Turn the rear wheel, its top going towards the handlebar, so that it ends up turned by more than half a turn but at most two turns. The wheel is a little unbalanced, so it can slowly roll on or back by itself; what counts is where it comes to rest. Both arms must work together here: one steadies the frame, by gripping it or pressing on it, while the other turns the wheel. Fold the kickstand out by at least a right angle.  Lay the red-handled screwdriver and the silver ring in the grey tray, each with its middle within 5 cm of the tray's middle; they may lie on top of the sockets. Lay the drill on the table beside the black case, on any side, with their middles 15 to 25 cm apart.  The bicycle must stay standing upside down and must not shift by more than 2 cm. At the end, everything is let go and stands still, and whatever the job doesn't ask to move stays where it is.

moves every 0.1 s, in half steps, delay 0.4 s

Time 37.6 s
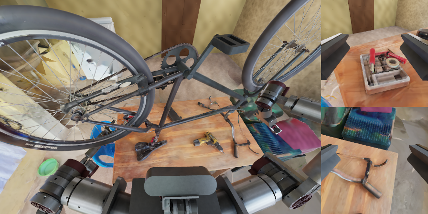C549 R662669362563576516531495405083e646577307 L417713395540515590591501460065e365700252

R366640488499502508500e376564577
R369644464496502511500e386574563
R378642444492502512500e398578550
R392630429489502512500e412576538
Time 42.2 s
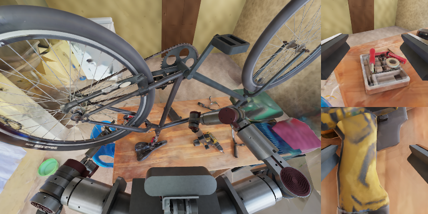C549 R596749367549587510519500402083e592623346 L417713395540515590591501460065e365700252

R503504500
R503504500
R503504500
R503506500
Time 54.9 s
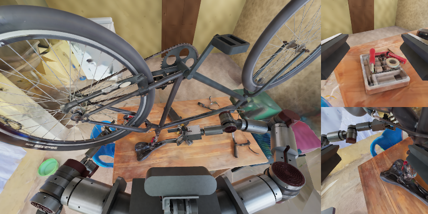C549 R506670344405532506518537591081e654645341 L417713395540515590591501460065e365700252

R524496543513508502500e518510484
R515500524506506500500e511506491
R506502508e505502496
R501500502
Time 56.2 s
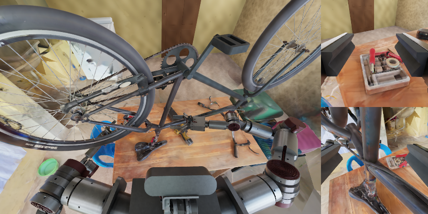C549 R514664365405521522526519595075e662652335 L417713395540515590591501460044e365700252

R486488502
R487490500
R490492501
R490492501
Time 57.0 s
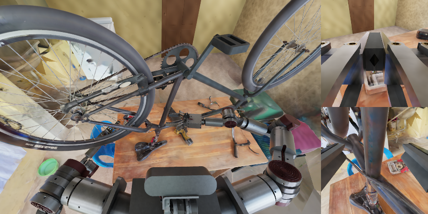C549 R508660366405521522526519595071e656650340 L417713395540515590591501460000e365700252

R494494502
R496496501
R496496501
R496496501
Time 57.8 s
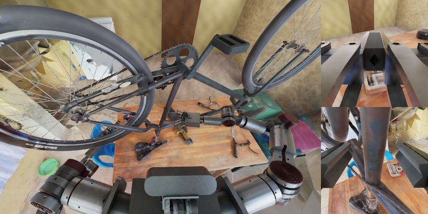C549 R506658367405520522526519595058e654649341 L417713395540515591591501460000e365700252

R497496503
R496498501
R496498501
R497496500
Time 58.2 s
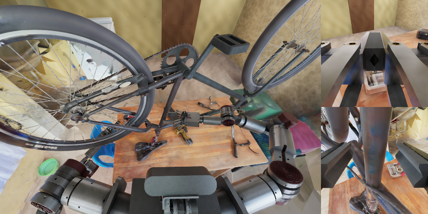C549 R505657367405520522526519595058e653648342 L417713395540515591591501460000e365700252

R497496500
hold
hold
hold
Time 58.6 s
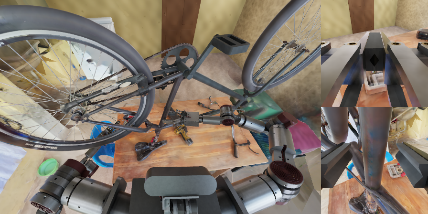C549 R504657368405520522526519595058e652648342 L417713395540515591591501460000e365700252

hold
R500500500500500500462
R500500500500500500462
R500500500500500500474
R500500500500500500489
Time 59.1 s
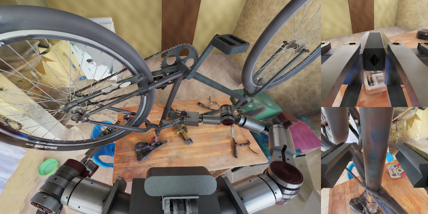C549 R504656368405520522525519595058e652648342 L417713395540515591591501460000e365700252

R500500500500500500489
R500500500500500500489
hold
hold
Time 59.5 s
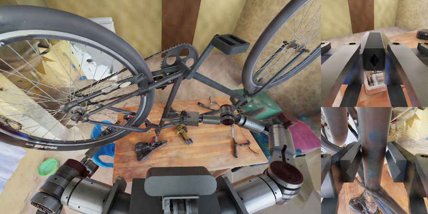C549 R504656368405520522526519595031e652648342 L417713395540515591591501460000e364700252

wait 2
L501496502501502502500e491496505
L505488509505506506500e485494516
L510476518515512514500e478494529
L516464525520516517500e470492542
L522456529524520525500e460484555
L525450529527526529500e452474567
L523452527530530535500e447466574
L516462525530534545500e446454578
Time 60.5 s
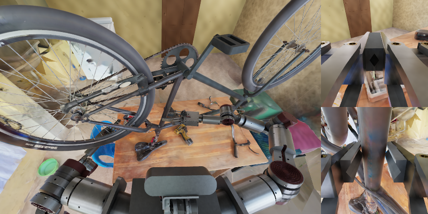C549 R504656368405520522526519595031e652648342 L419708398546510588588512453000e359698258

L503474521527536550500e443440581
L479486518524534556500e441426576
L445500518517530559500e445412568
L403508519509526566500e449402557
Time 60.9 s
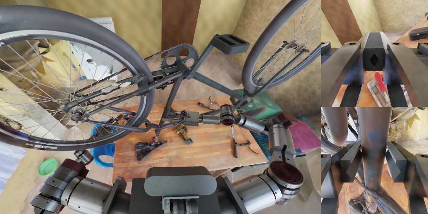C549 R504656368405520522526519595031e652648342 L424701402560507580572538442000e351692270

L358508519503518568500e454390545
L310500512496508569500e458384525
L266486500488494566500e465382509
L232462479483482560500e471384488
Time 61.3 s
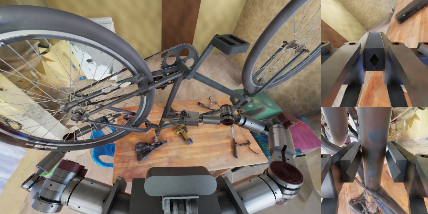C549 R504656368405520522526519595031e652648342 L417701405572525565534568435000e339677284

L211438447477470554500e478386471
L208416410475458545500e487396454
L218402370476450536500e492406438
L249398335478444524500e500416429
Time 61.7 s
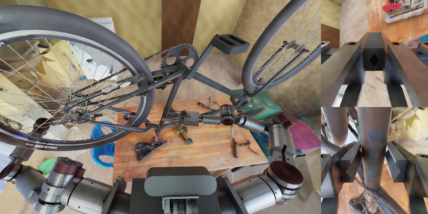C549 R504656368405520522526519595031e652648342 L368701404548565558495568427000e331651288

L285402307479440513500e506430424
L330414298484440503500e509446424
L372430294487444498500e513458426
L413448306491448492500e515470432
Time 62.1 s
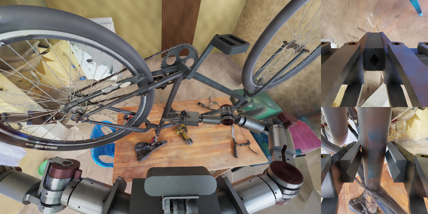C549 R504656368405520522526519595031e652648342 L316687383513583554504554416000e329633280

L445464331494454490500e515480440
L470476363495464488500e512486453
L484486401499474490500e510492468
L493492443500486494500e506498479
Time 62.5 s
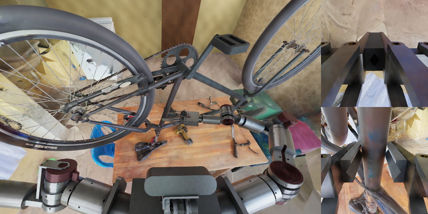C549 R504656368405520522526519595031e652648342 L283671340491590543539543418000e331622265

L499496480e502498493
hold
hold
hold
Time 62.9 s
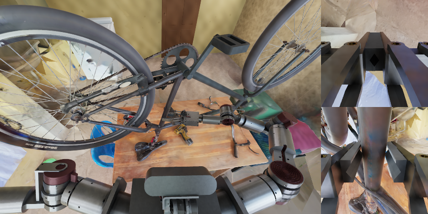C549 R504656368405520522526519595031e652648342 L277667314488592538561536429000e333620256

hold
L500496500e500500497
L503486500504502502500e502502490
L508476501511506504500e506506476
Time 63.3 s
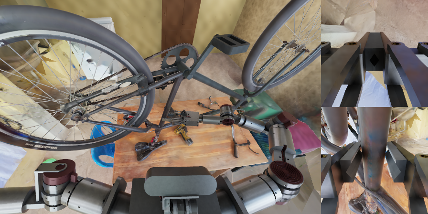C549 R504656368405520522526519595031e652648342 L276667313489592537562536430000e333620255

L514462498518508506500e510512462
L519452494522510507500e512518453
L524446488526512509500e516526445
L530444480530512511500e519538436
L537446469534512513500e525552431
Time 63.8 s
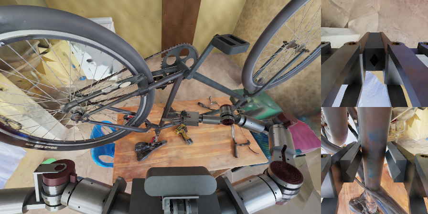C549 R504656368405520522526519595031e652648342 L278663313488590543559541431000e334620252

L543452458536510511500e531564429
L548462448537510513500e537578432
L555476445539510514500e545594435
L564492443537508513500e551606443
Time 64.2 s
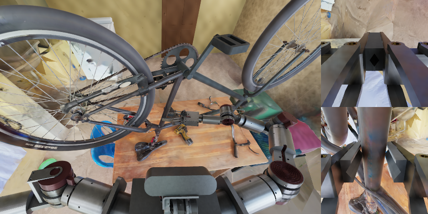C549 R504656368405520522526519595031e652648342 L284652310486578561548559435000e338627240

L573510443537508513500e560618457
L578526449536508511500e568628471
L584540460536506509500e576632488
L593550473535506507500e585634504
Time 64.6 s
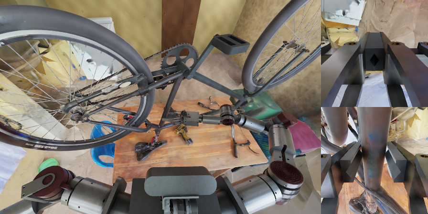C549 R504656368405520522526519595031e652648342 L295645300485558580536579450000e346644227

L602556487534506506500e592632521
L608558503532508504500e598624538
L612556517531508502500e602614552
L614548529530508501500e605602565
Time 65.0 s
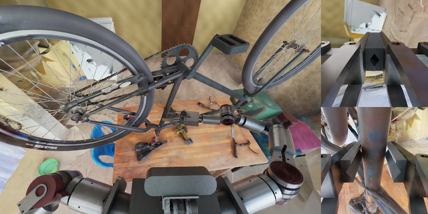C549 R504656368405520522526519595031e652648342 L313651290486535593525592469000e361669222

L616538540530510501500e605586574
L614528547528510499500e603570581
L609516551526510499500e599554582
L604504551524510498500e592540580
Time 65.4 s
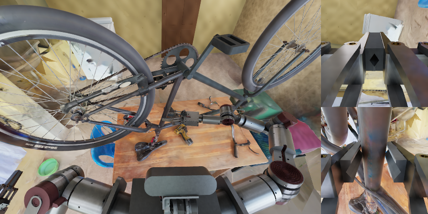C549 R504656368405520522526519595031e652648342 L336662292491513599519597489000e381694229

L596496547523510499500e584526573
L585490541521510500500e574516565
L574486534517508499500e562508555
L557484527514506498500e550504544
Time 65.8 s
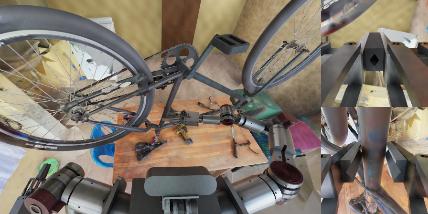C549 R504656368405520522526519595031e652648342 L360667302499495600518598506000e401707245

L540486519511506501500e534500531
L525492510507504499500e520500517
L510498505e509500508
hold
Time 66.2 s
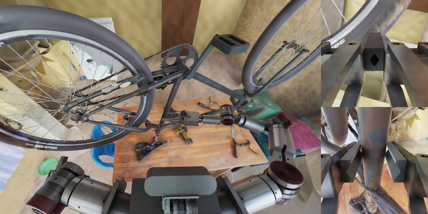C549 R504656368405520522526519595031e652648342 L377665310506481598518597517000e415711257

hold
hold
hold
L500498503
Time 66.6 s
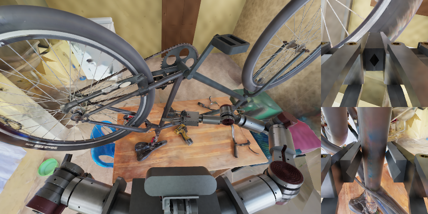C549 R504656368405520522526519595031e652648342 L381664312508477597519596521000e419711261

L498496507498500501500
L497494508
L497494508e477510525
L498496507500498500500e473510531
L495494507
L493492504
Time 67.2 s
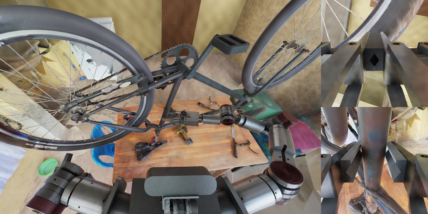C549 R504656368405520522526519595031e652648342 L381663313508477597519596521000e418711262

L491492502
L487490500498496501500
L483486499
L473478496498496501500e461504494
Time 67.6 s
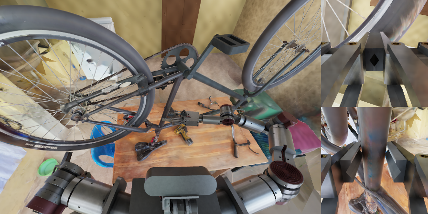C549 R504656368405520522526519595031e652648342 L380662314507477597519596521000e415712264

L465472496498494501500e454502489
L454458489498492504500
L436438486498490501500e440490446
L446440486494490505500
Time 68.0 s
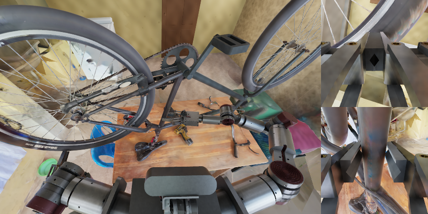C549 R504656368405520522526519595031e652648342 L377659314505478597519596521000e413712263

L422404482495486504500e415474415
L446424486494490508500
L457434489495492504500
L462432490495494504500
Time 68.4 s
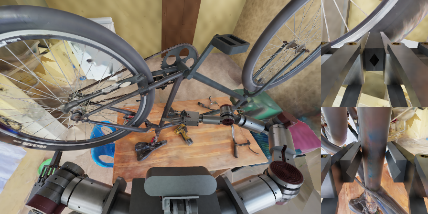C549 R504656368405520522526519595031e652648342 L369653312500479598518596521000e405712258

L465430490495494504500
L471428493494494502500
L473428496494494502500
L476426500494494502500
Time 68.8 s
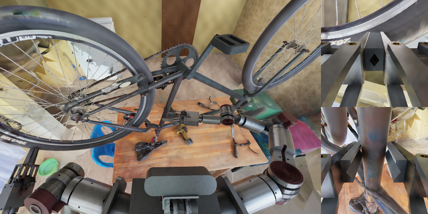C549 R504656368405520522526519595031e652648342 L356636309492481598514597520000e391705243

L480422501494494502500
L486422502494494502500
L490422503494494502500
L494422505494496502500
